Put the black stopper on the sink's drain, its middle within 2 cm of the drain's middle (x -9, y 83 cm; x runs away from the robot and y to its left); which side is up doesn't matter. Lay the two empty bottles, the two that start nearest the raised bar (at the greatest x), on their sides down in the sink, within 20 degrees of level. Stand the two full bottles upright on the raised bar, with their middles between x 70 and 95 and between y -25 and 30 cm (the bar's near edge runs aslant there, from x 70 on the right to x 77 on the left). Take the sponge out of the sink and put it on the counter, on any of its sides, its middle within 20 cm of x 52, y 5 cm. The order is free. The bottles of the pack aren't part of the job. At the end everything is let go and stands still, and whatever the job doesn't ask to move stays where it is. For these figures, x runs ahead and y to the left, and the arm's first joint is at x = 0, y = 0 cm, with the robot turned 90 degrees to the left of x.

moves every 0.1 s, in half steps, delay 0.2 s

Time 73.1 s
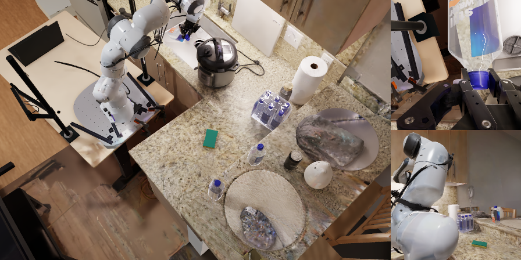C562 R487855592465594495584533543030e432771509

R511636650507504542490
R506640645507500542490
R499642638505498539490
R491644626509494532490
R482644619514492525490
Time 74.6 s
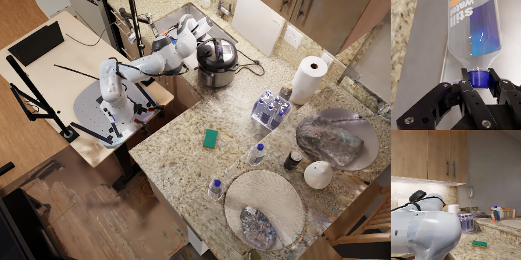C562 R471928645439577519562531572030e465828531

R482558513508496487490
R488546510504498489490
R493532507502498490490
R495522505499500492490
R495516505499500492490
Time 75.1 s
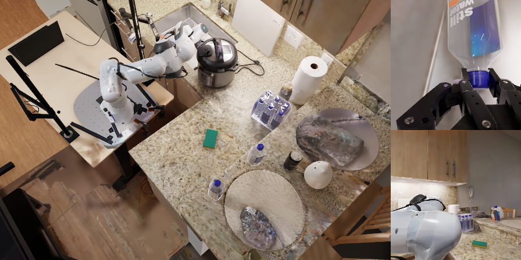C562 R467939648442577524561522576030e465834531

R495514505499500492490
R495514505499498492490
R493514503499498492490
R493512503497498493490
R496508499
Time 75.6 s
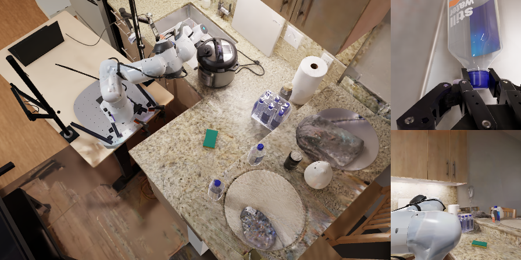C562 R467940649442578525562521576030e465835532

R500504498
R503502494
R505502493
R503502494
R503502494
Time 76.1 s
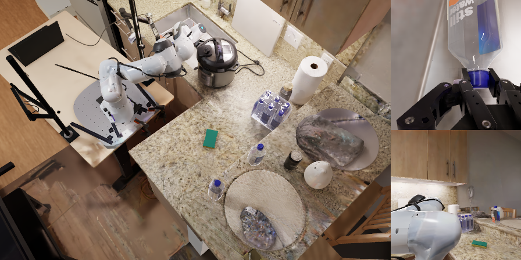C562 R466941650444579524561520576029e465834533

R501502496
R499502496
hold
hold
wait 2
R498502498500502500527
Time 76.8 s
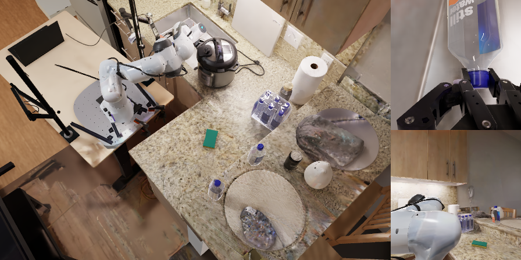C562 R466941649445580524561520576029e465834533

R498504498500502500527
R512480492500500500525
R524452490502500500517
R542414479505484497474
R553386460507468493467
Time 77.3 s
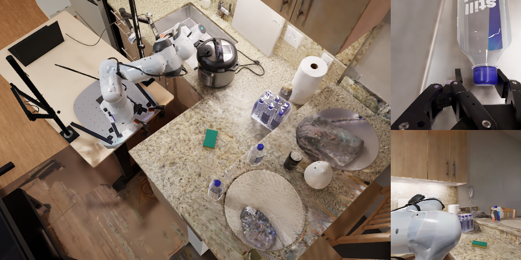C562 R467942648445581523562520576054e465832532

R548388447510448490470
R540404444512434488481
R532428445514428488491
R527448450514424488500
R531460450514422490500
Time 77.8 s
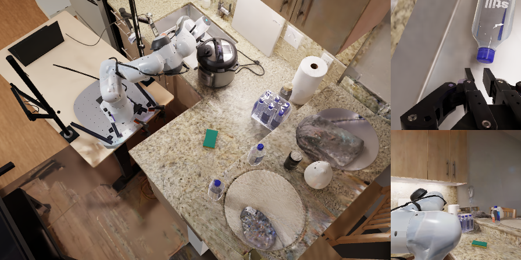C562 R475928639448584513545515588020e465824529

R537464449512422490500
R547466449508422489500
R555468449506424489500
R568472449502426486500
R576476448499430484500
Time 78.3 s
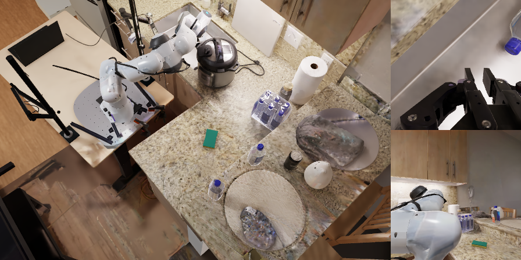C562 R483923627457590492498509600020e464820530

R586486446495434481500
R593494443491438480500
R588504446489446480500
R582510449489452482500
R558520459492464488500
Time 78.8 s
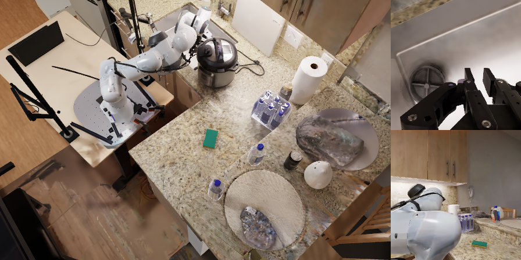C562 R497923617475594477466514593020e463818531

R540526468493472493500
R521518483496482497500
R509510495500486502500
R503504505504490503500
R501500508503490505500
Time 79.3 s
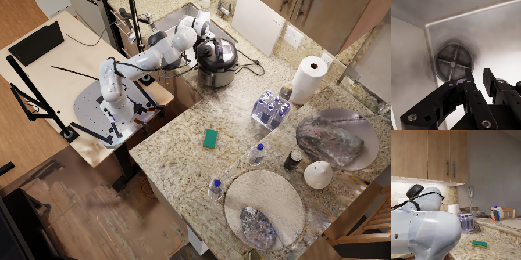C562 R506927608488594467454524585020e462818532

R501500508503492505500
R501500508503492505500
R501500508504494503500
R501500508
R501500506
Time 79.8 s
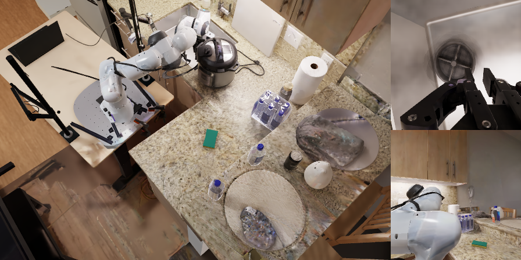C562 R507927609488594467451523584020e462818532

R499500506
R499500504
hold
hold
hold
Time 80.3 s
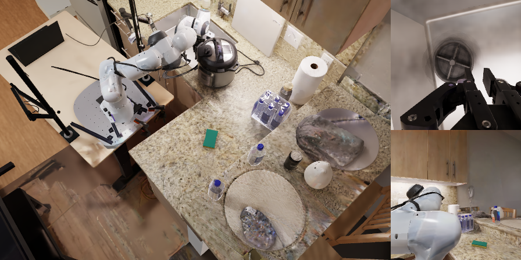C562 R507927609489594468450522583020e463819532

hold
Re515528486
Re520540479
R496502497
R495504495499506504500
R496502497
R496496499
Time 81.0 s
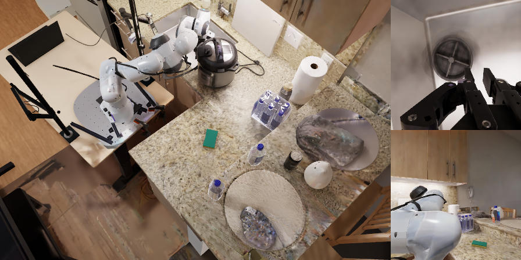C562 R507927610488594469449521583020e464822530

R497492504
R498492502
R500494500
hold
hold
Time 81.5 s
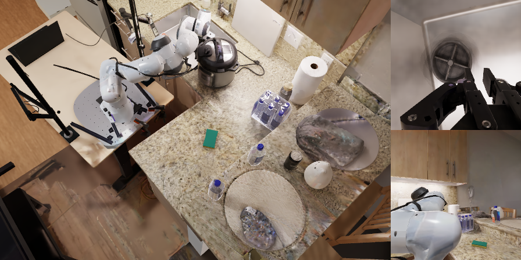C562 R506927610487594469450521584020e465823529

hold
R504500499497510493500
R508502499494520487500
R514502500494536479500
R518504499493550470500
R522504500494560464500
R526502500495566459500
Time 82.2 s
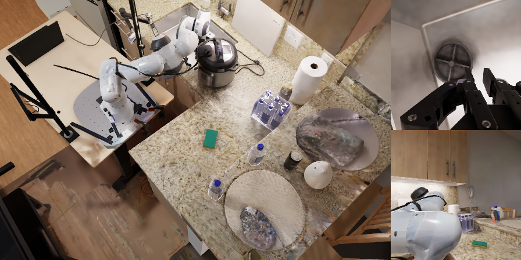C562 R507928610488594468462526589020e465823530

R526500500495568457500
R523500498497570457500
R519500495499568457500
R519502493501566458500
R516504491502558464500
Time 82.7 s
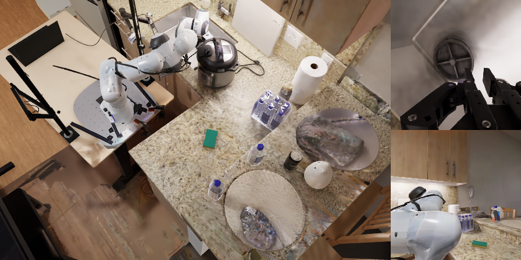C562 R510929611496594467511533594021e464822531

R514504490501550468500
R510508488502540474500
R508510487502530478500
R506508489503518484500
R504506490502508490500
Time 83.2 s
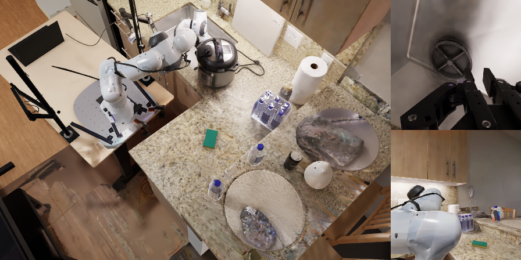C562 R513930610503594467551527582021e463820532

R501502492501502494500
R501500494
R501498494
R501498494
R499498494
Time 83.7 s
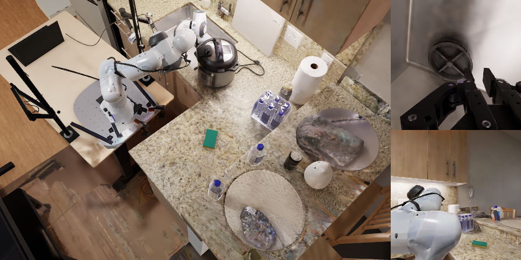C562 R514931610504594467555525580021e463819532

R497498495
R496498497
R494500499
R496500501
R496502501
